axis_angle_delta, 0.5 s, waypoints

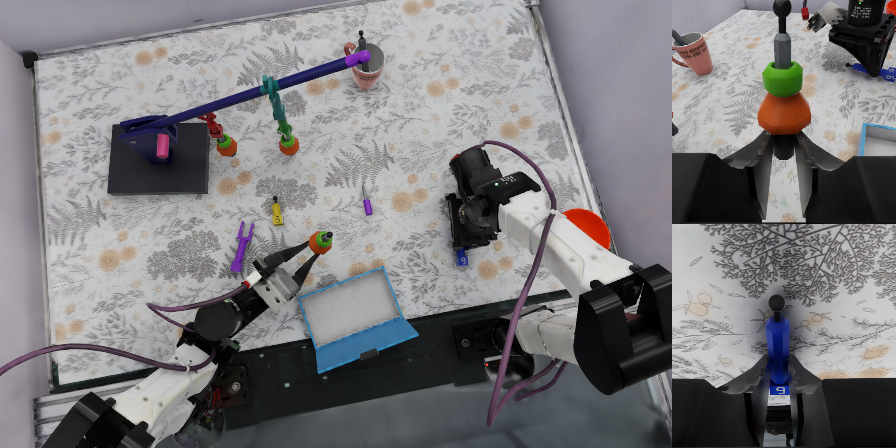R 193 -256 15, 1 0 -100, -12 -99 -1, 14. L 219 31 140, 49 -87 3, -86 -49 -14, 18. Camera 116 9 883, 18 -3 -98, -18 -98 0

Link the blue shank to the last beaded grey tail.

right position: -1.1 0.7 3.1; rotation: 0.66 -0.03 0.75 4.0; gripper: 0.0
left position: -2.1 -4.3 5.2; rotation: -0.34 0.21 -0.92 23.0; gripper: 0.0
